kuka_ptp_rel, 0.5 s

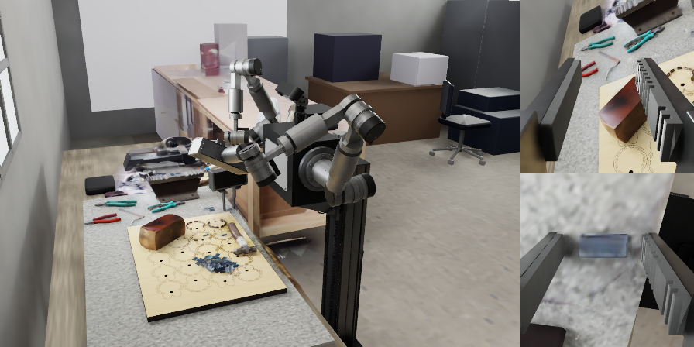R joints 58 107 -53 -131 -26 -15 -34, 281 -256 13, -1 1 -100, -99 -17 1, 39. L joints -84 59 100 -108 -43 -71 -38, 490 200 388, 16 -92 -35, -88 2 -47, 28. Torso joints 648. Base. Head 0 51. Camera 793 1514 835, -32 -88 -34, -94 35 0

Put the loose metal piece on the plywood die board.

R: PTP_REL {A1 -0.14, A2 0.12, A3 -0.12, A4 0.02, A5 -0.24, A6 0.19, A7 0.00}
R: GRIP(23.4)
L: GRIP(26.0)
